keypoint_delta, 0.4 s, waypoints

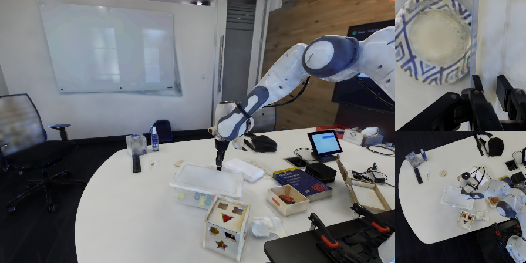R 127 515 873, -1 100 6, -28 5 -96, 22. Camera 664, 1 35 94, 100 -2 0

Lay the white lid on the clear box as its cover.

R498509510498501479511499520
